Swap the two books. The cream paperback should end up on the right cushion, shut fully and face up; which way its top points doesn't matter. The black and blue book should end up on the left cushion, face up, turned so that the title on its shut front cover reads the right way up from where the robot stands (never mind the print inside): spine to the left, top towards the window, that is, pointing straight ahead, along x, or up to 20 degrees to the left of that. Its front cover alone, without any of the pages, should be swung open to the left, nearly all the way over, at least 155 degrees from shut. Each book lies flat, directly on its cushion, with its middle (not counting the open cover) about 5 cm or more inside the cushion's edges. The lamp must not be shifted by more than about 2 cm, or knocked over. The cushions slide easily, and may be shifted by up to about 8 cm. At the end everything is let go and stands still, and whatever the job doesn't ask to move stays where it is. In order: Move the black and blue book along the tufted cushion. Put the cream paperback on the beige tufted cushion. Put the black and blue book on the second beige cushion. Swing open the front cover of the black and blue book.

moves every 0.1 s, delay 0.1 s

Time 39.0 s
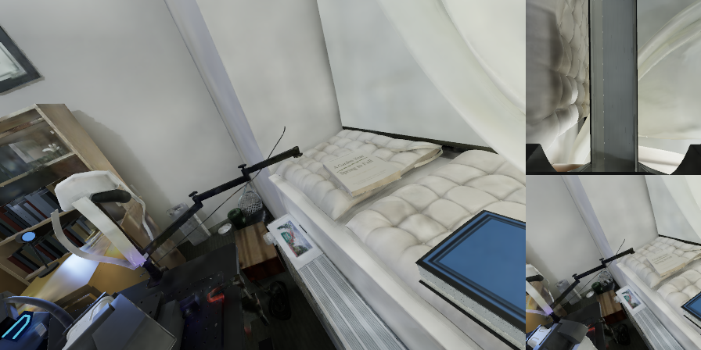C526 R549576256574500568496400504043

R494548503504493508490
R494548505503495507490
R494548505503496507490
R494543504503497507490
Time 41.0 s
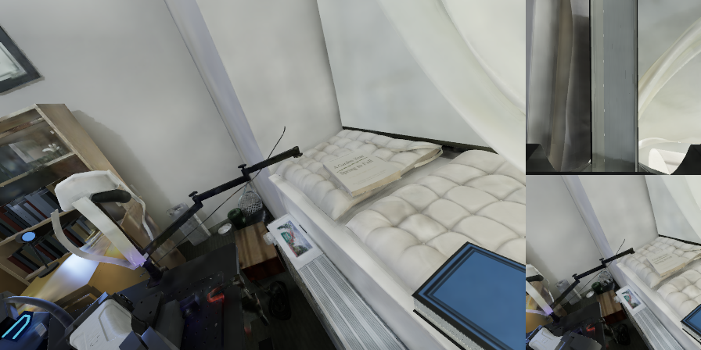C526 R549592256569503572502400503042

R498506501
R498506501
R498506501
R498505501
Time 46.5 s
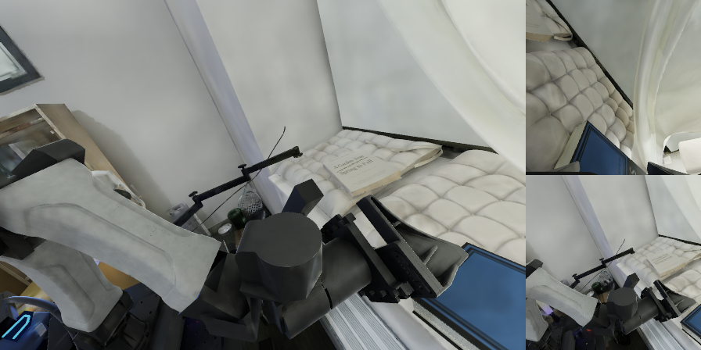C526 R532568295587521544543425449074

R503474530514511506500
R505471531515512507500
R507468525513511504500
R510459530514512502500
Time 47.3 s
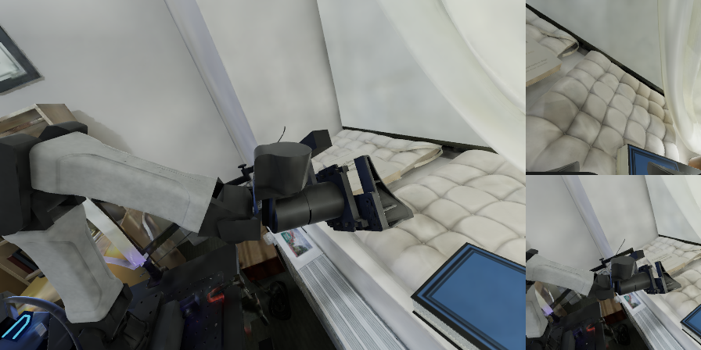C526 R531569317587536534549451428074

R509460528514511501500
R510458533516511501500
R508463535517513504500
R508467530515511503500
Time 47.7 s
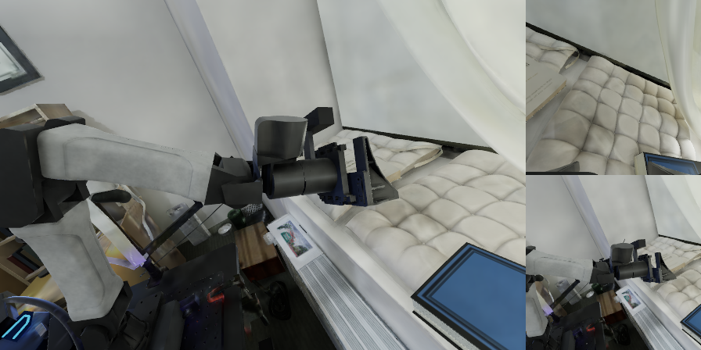C526 R531565326586541530546464419074

R510470536516511503500
R509480538517512507500
R509486532515511506500
R511495535515511506500
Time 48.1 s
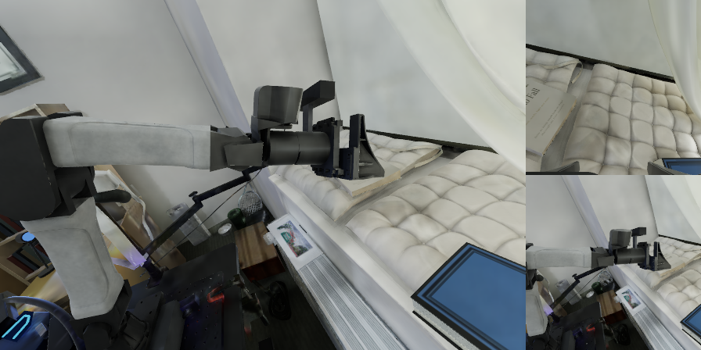C526 R532559337585545527540478411074

R513502536516511507500
R513503531514510506500
R513510526512508504500
R514512519509506501500
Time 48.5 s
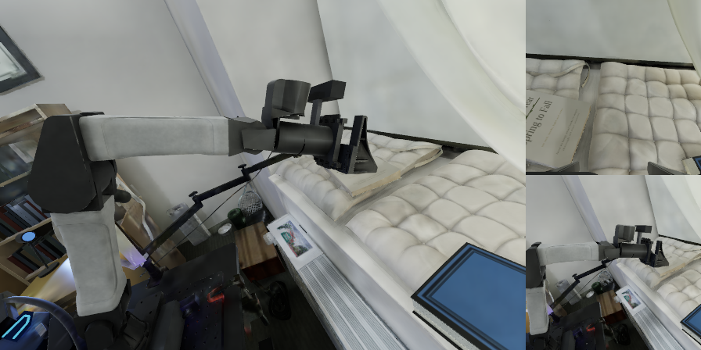C526 R534562346583550525534491406074

R516514515507505500500
R514513515506504500500
R512504514505503499500
R511498513505502498500
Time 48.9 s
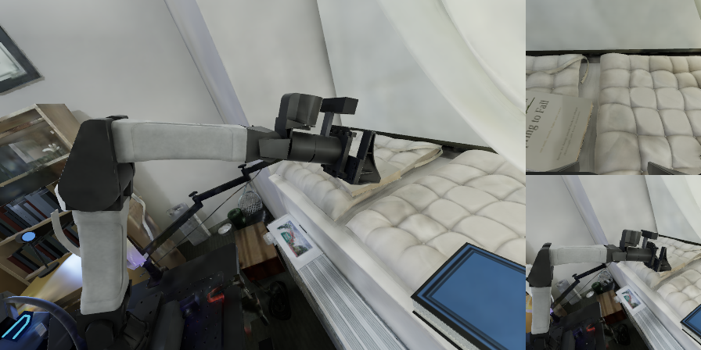C526 R536571349582552523529495405074

R512495512505501497500
R512495512505501497500
R510498512504501497500
R510500511504501498500
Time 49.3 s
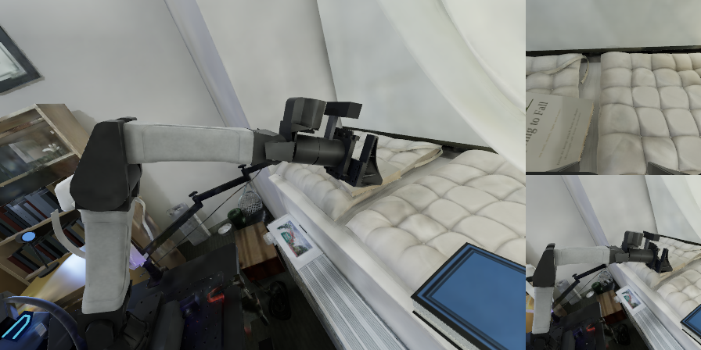C526 R538573350582552523528497404074

R509500511504501498500
R509500511504501498500
R509496511504501498500
R508494510503500498500
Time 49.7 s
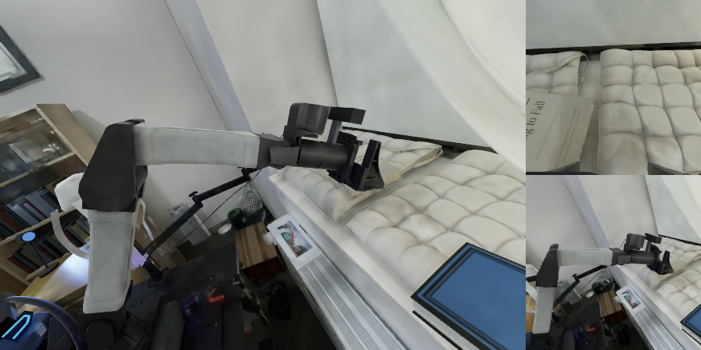C526 R539576351582552523528498404074

R507491510503500497500
R507490510503500497500
R506490510503500497500
R506490510503500497500
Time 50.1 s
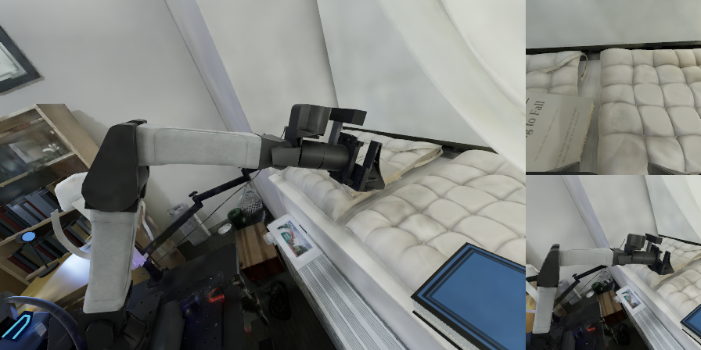C526 R539577351582552523528498404074

R505492508503500498500
R503495504
R502499501
hold
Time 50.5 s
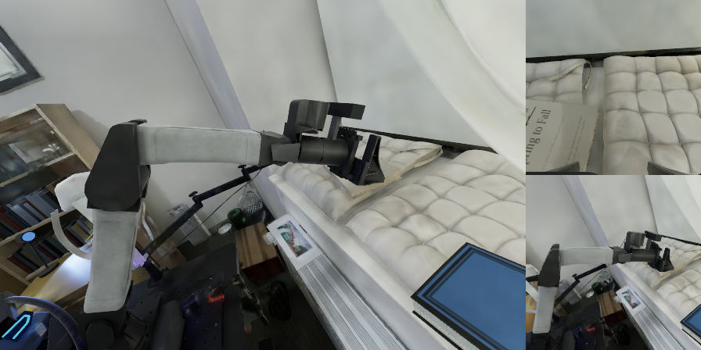C526 R541574353583550524528500404074

hold
hold
hold
hold
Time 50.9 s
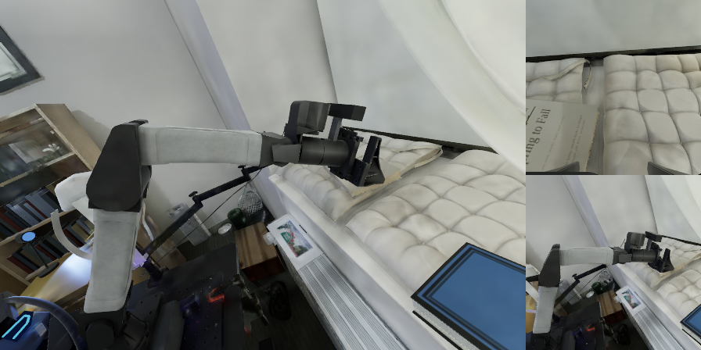C526 R541575353583550524528500404074

R508502502500500498500
R515504504501500497500
R526510507501500496500
R532515509500501496500
R529515507500501496500
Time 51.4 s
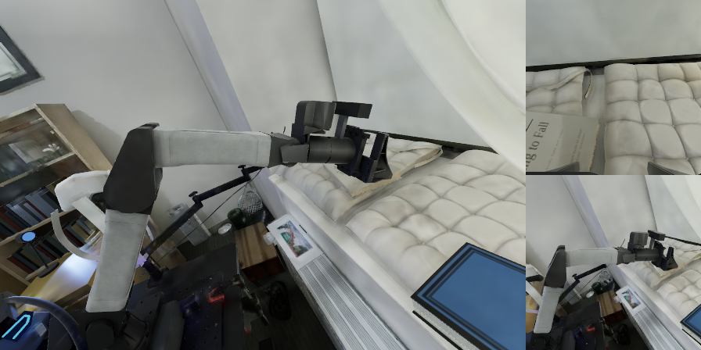C526 R547575356586545525528501404074

R530515506500501495500
R533513507500501494500
R528509505500501495500
R525510503500502496500
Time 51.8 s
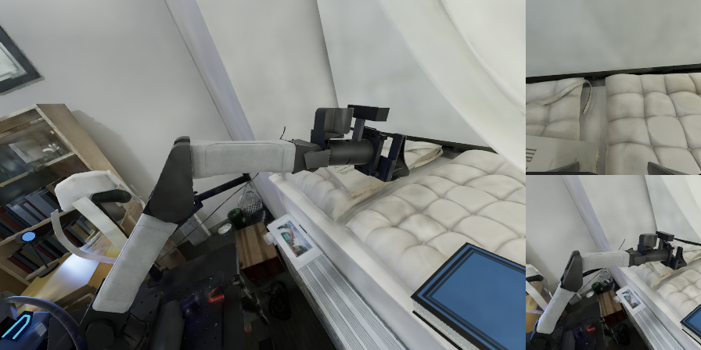C526 R558580360588539526527501404074

R526511503499502496500
R525513502499502496500
R522519501
R514524498
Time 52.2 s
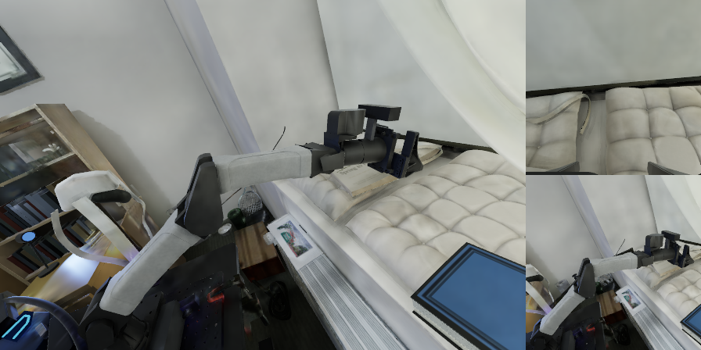C526 R567582363591533526527501404074

R510525497
R500518495497501504500
R493510495497501507500
R488503494496501509500
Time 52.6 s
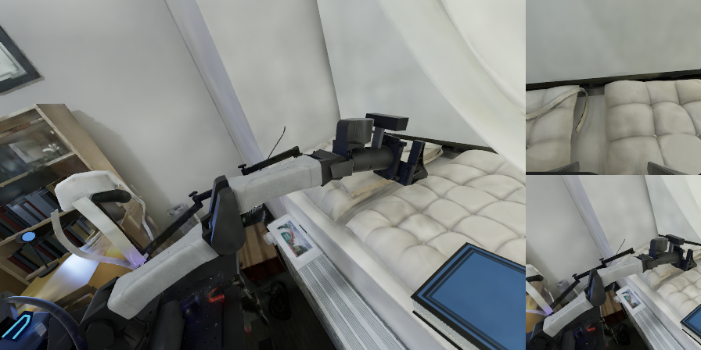C526 R570589364590535525527501404074

R485504494496501510500
R483503494496500511500
R481503494495500512500
R479503495496500510500
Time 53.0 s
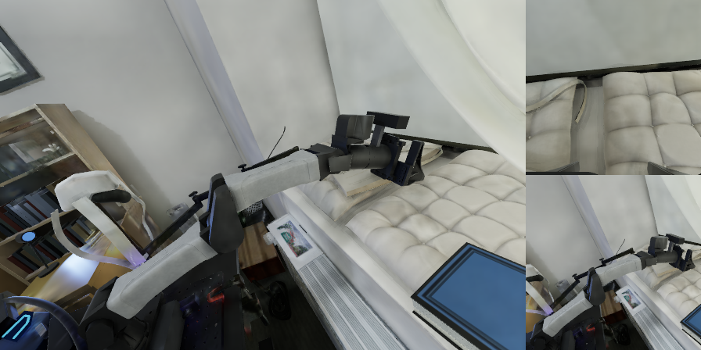C526 R567589363587543523525501403074

R480502496496499508500
R479502496496499507500
R481501497497499506500
R490501502498497502500
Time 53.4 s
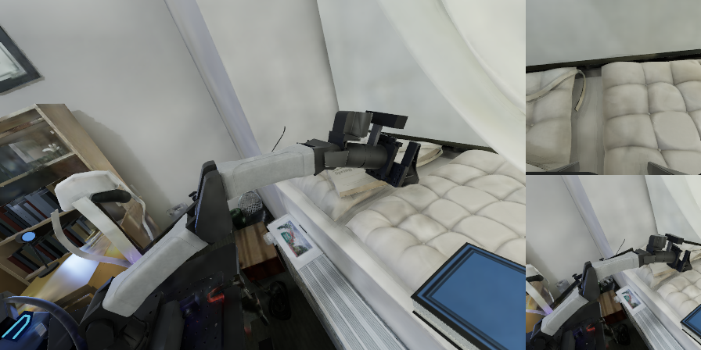C526 R563589361585548522525501403074

R499501505499495498500
R505503510500493495500
R508507512500492493500
R509516512500491494500
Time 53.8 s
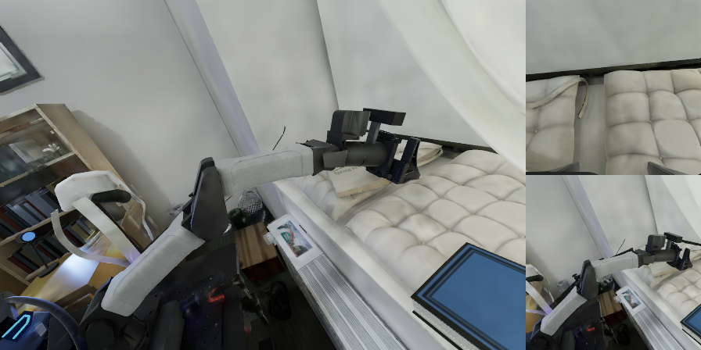C526 R565585363587542525527502404074

R509523512499490495500
R505522510498491498500
R501514508498493500500
R494506505497494503500
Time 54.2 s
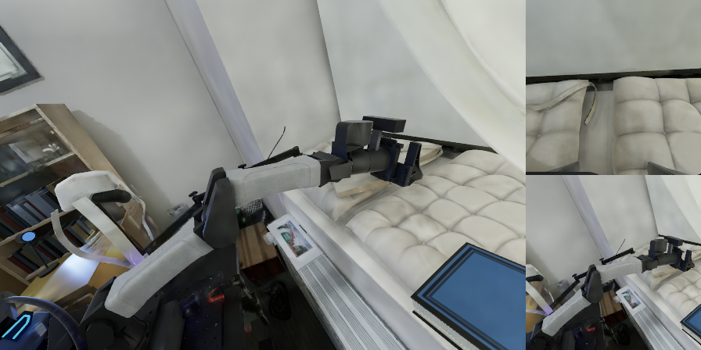C526 R568590366588536531533501406074

R487508503496496507500
R483508502495497509500
R479509503494497511500
R474509504494497511500
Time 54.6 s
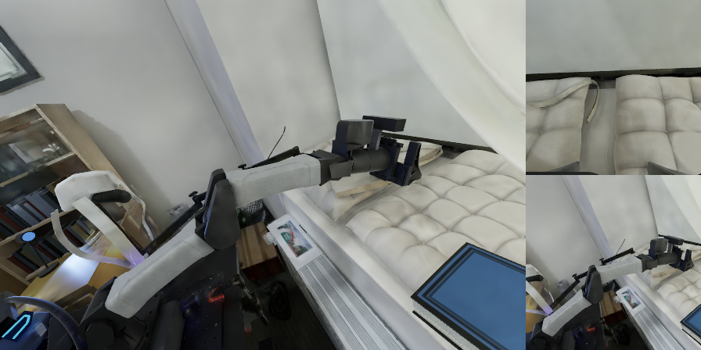C526 R567590366586539532534501406074

R469509505495497510500
R464510506495497510500
R462510507495497509500
R460509508496497508500
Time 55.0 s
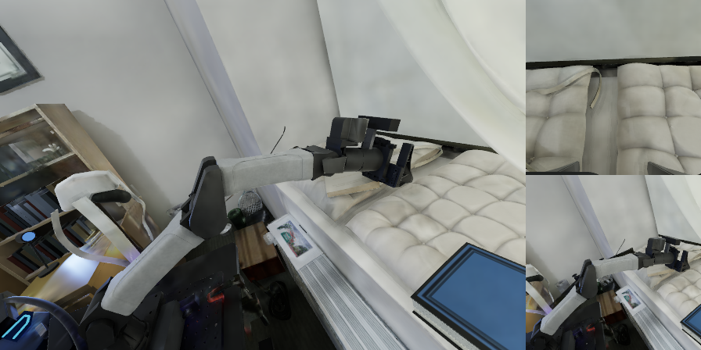C526 R561590366584545531534501406074

R459509508496497506500
R459509508497497506500
R458509508497497506500
R458509507497497505500
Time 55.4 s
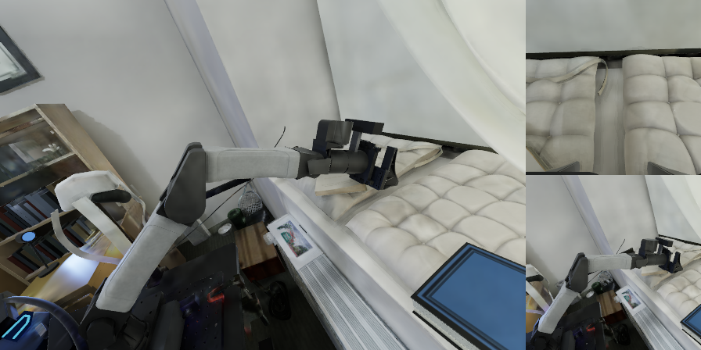C526 R553590367583547531535501406074

R457509507497497505500
R459509506497497505500
R461509506497497505500
R465509505498497505500
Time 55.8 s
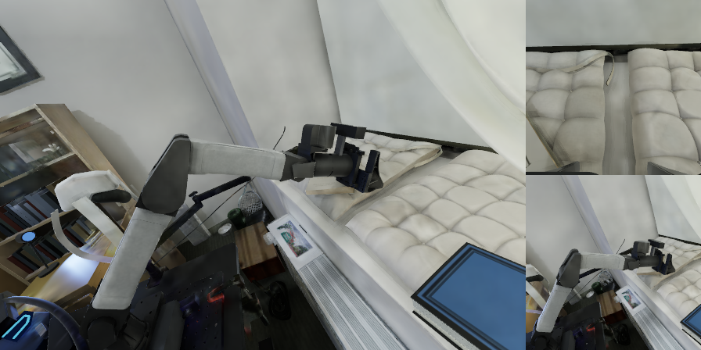C526 R545590368583547531535500406074

R466510504498498505500
R472510503498498505500
R477510503497497505500
R482505502497497505500
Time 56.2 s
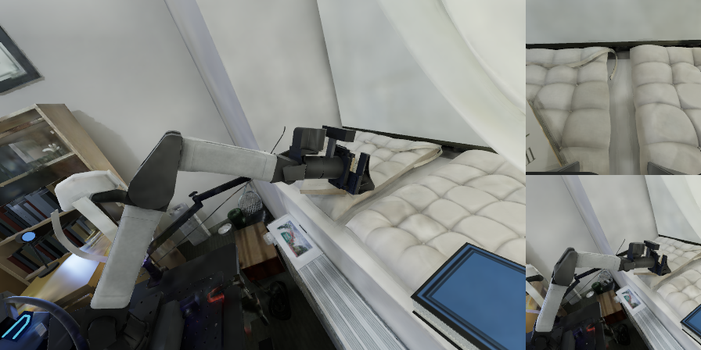C526 R540590368583547531535500406074

R485499500497497505500
R486487500498497505500
R488476501498497504500
R491466502499497502500
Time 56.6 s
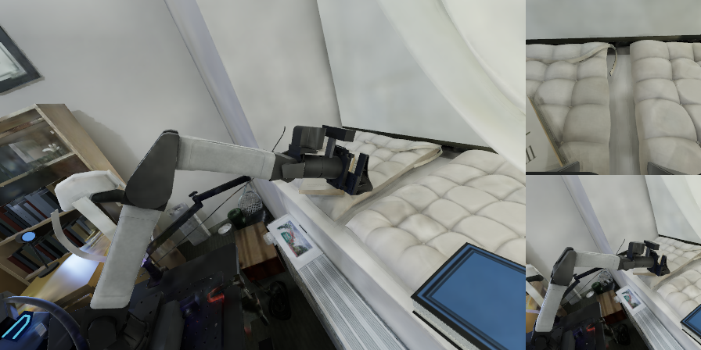C526 R538590367581551530534500406074

R495457503500497499500
R498458504501497497500
R500459506502497495500
R500463505502497495500
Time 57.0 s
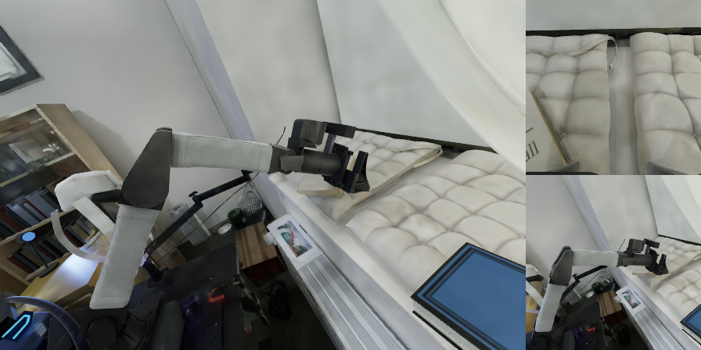C526 R537588367578555529535500406074

R499467504502497496500
R498469504501497496500
R499469504501497495500
R500471504501498495500
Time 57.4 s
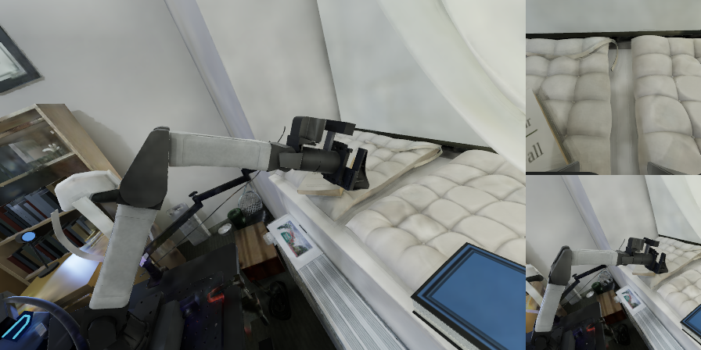C526 R537586367578555530536500407074

R499480503501498497500
R498493501
R498504500
R499508499
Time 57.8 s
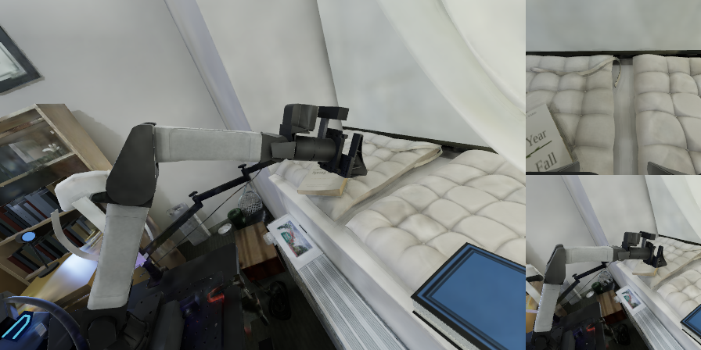C526 R537577368580550532537500407074

R499508499
R499508499
R499507499
R499507499
R499507499
R499507499
R499507499
R494505499497498498500
R489503499493496496500
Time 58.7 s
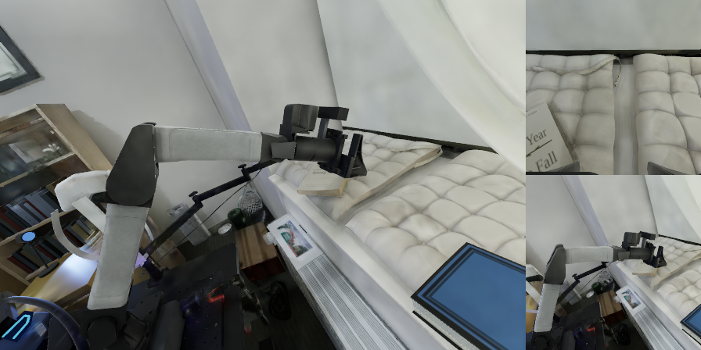C526 R537577368580550533538500407074

R478501498488493492500
R472490499485490488500
R471477498483489484500
R473470496482489481500
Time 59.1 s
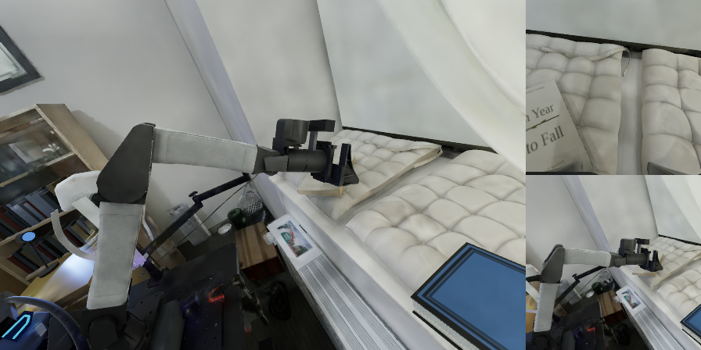C526 R530582370580549535546488412074

R474473493481489481500
R472480491480489483500
R472486491479490484500
R472487492479490483500
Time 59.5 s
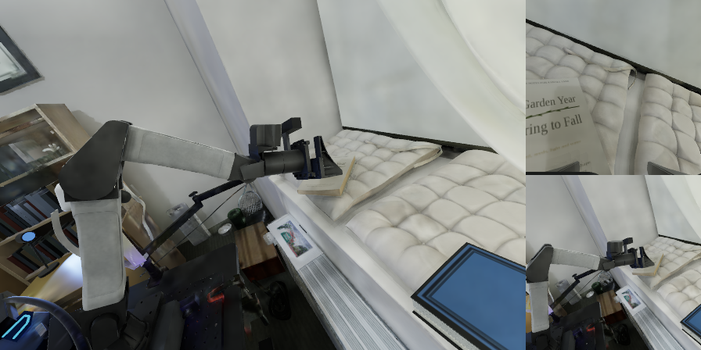C526 R521576370583539540554466423074

R473487493480489483500
R474488493480489483500
R476491493480489483500
R477494495479489483500
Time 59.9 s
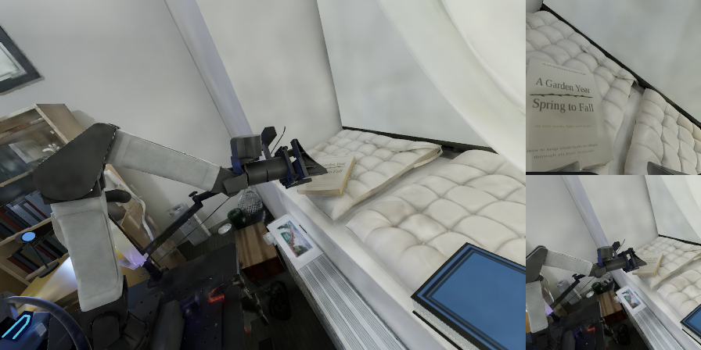C526 R512574370583532545555444438074

R477498496479489483500
R478500497479488483500
R480503498480488483500
R481505499480488483500
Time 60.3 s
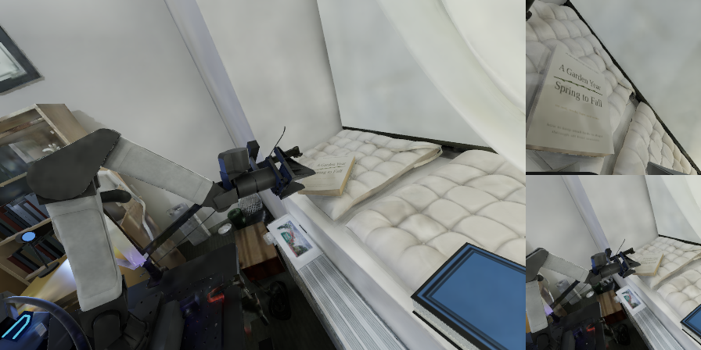C526 R505575370583527550550425457074

R481509501480487483500
R481518502478487485500
R481527502477487486500
R480533502476487487500
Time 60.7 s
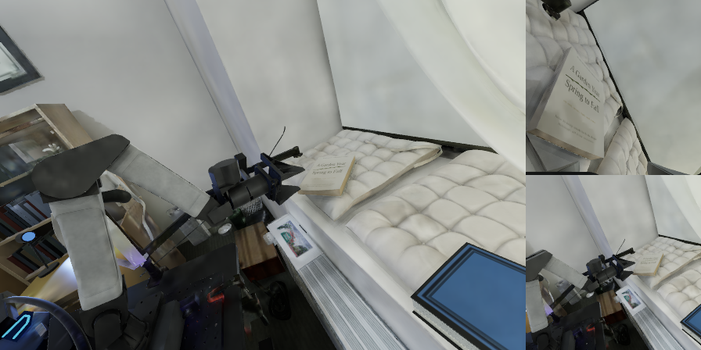C526 R501573371581517556537410475074

R479532503476487487500
R480530504477487487500
R485531506480488487500
R489532506483490489500
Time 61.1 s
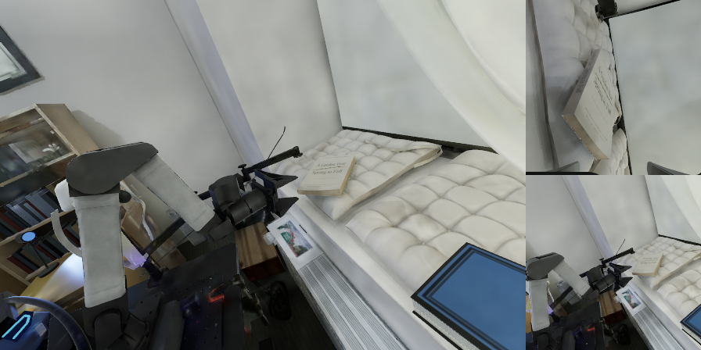C526 R496580372576516563523403497074

R491532505486492492500
R495526505491494495500
R498519506495496496500
R501515506498498498500
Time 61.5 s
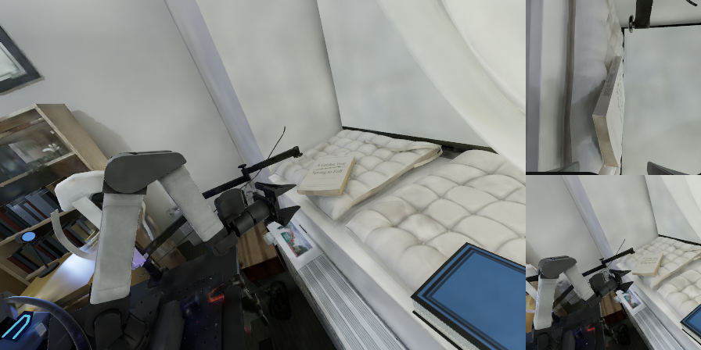C526 R494588374573518566514402510074

R504511506
R505508506500499498500
R504508506
R504510505501499498500
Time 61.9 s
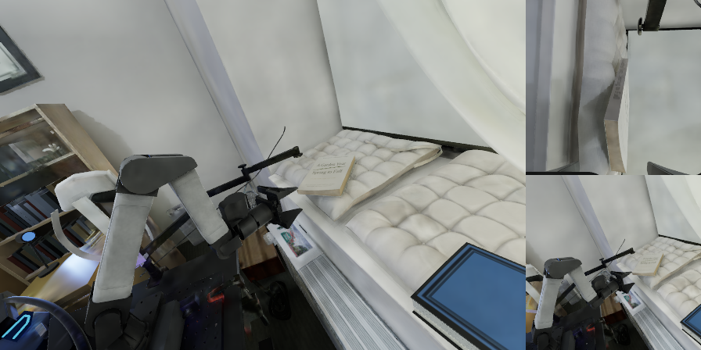C526 R494591375572517567513401511074

R503508504
R502507503
R501504502
R501502502
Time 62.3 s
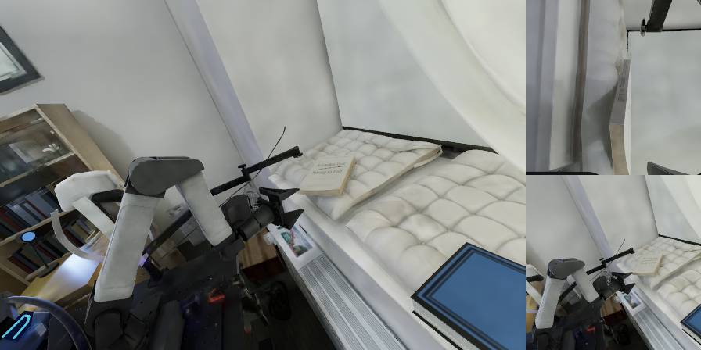C526 R495593376572516567512401511074

R501503502
R501503501
R500503501
hold
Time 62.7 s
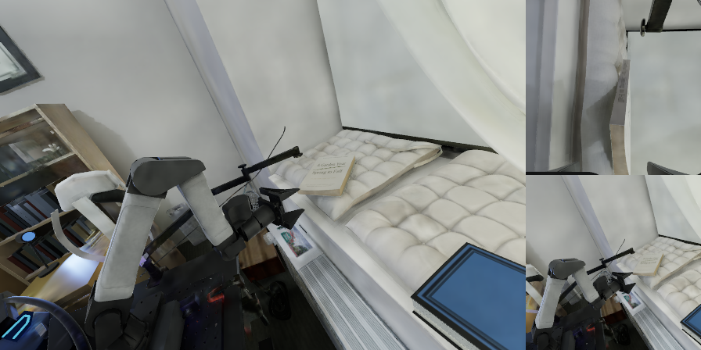C526 R495593376572516567511401511074

hold
hold
hold
R503500505500502499500
R507500510501503498500
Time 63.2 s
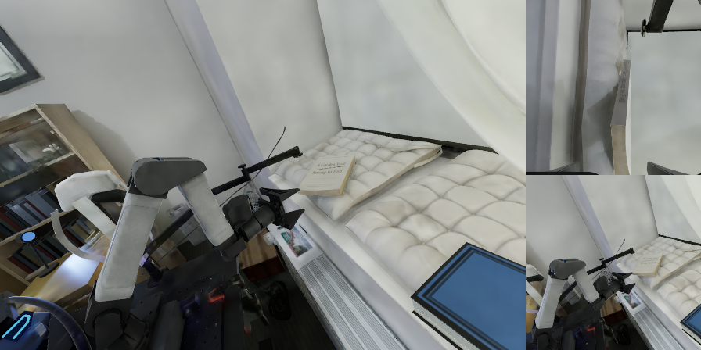C526 R495594377572515568511401511074

R511500515503506497500
R515501515503508496500
R516503512503510497500
R515502509503510497500
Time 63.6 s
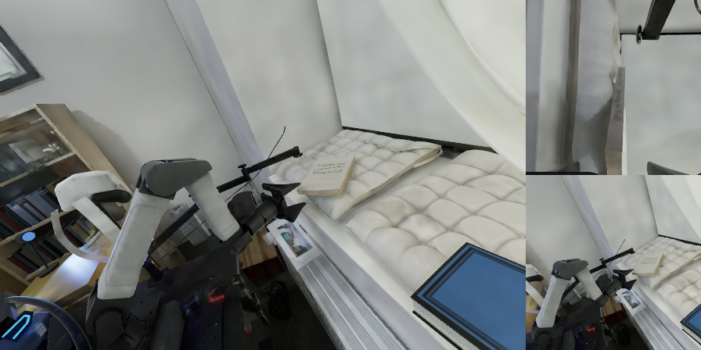C526 R498593384573509567506400507074

R514501504502508499500
R512501500500506500500
R509501496500505501500
R506502495500504501500
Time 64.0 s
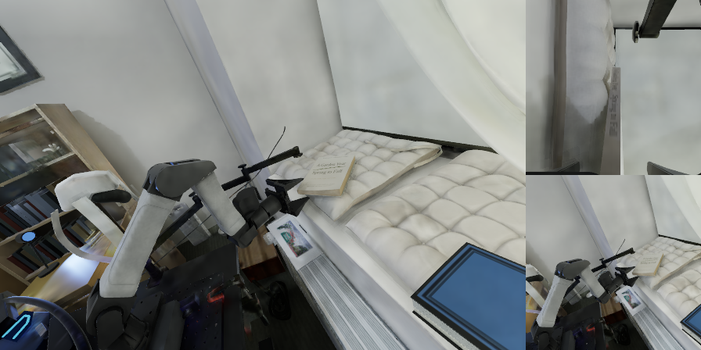C526 R502592388576505564503400504074

R504504494499504502460
R503505494499504502460
R503504494499504502460
R503503494500503501463
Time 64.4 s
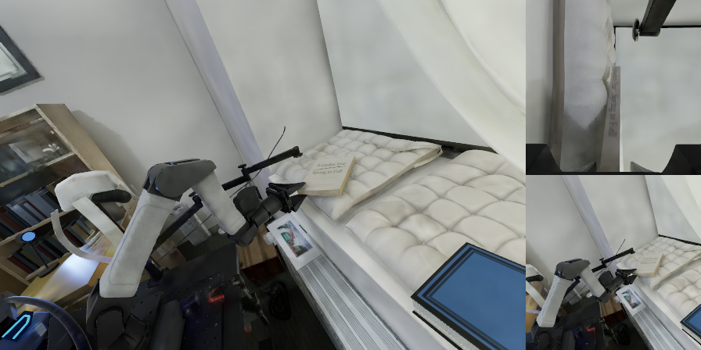C526 R502593388577506563504400505031

R503501495500503501476
R503501496500503501477
R503501496500502501477
R503500496500502500477
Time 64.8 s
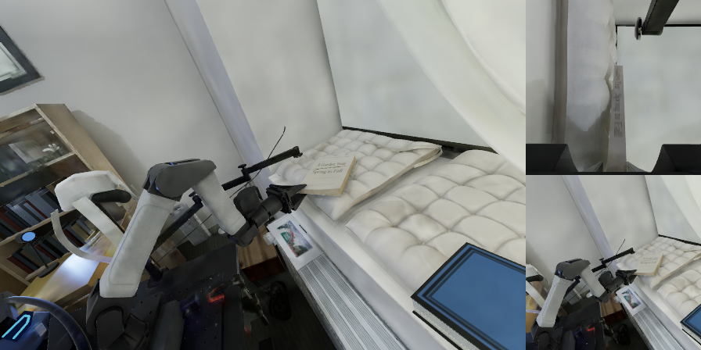C526 R502593388577507563504400505023

R502493496
R501485497501502499490
R501473498502501498490
R501461497503501497490
R500463497503501497490
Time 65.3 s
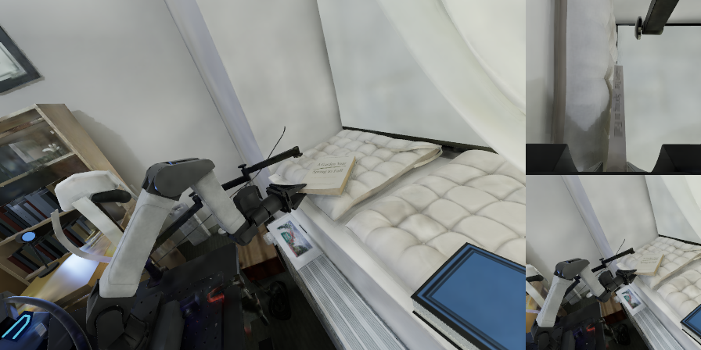C526 R502592388578508562505400506023

R500468498504501496490
R499474499503500496490
R499474500503499496490
R499474500503499496490
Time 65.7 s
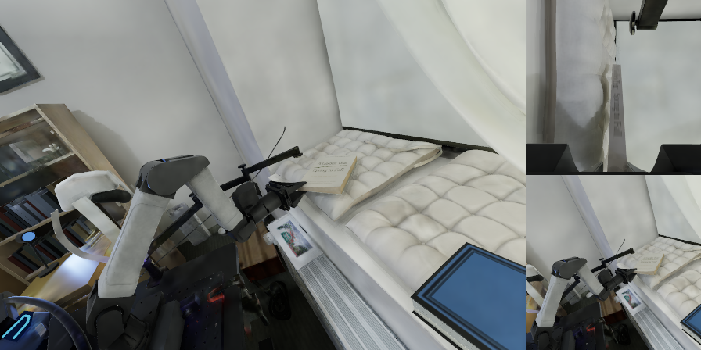C526 R503590387579508561506400506023

R499474501503498496490
R500475502503498496490
R501477503503498496490
R501481504503498496490
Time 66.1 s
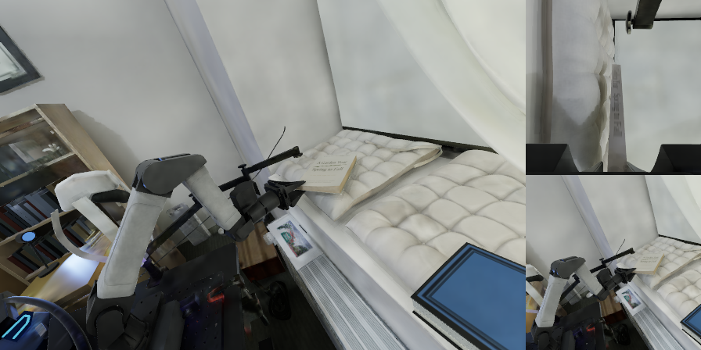C526 R502588387579508561506400505023

R500489503502498497490
R500497502
hold
hold
